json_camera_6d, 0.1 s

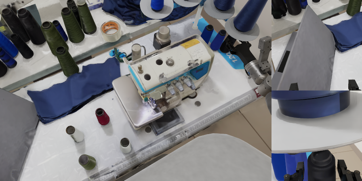R 429 -226 964, -34 -83 44, 94 -31 14, 49. L -451 206 534, -6 -47 88, 100 -8 2, 72. Camera 882, 0 -41 -91
{"right": {"position": [0.429, -0.226, 0.964], "rotation": [-0.017, -0.465, -0.885, 0.941, -0.306, 0.143], "gripper": 0.049}, "left": {"position": [-0.451, 0.206, 0.534], "rotation": [-0.065, -0.876, -0.478, 0.996, -0.085, 0.019], "gripper": 0.072}}

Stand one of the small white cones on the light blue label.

{"right": {"position": [0.435, -0.199, 0.951], "rotation": [-0.018, -0.466, -0.885, 0.941, -0.307, 0.143], "gripper": 0.050}, "left": {"position": [-0.451, 0.206, 0.534], "rotation": [-0.065, -0.876, -0.478, 0.996, -0.085, 0.019], "gripper": 0.072}}
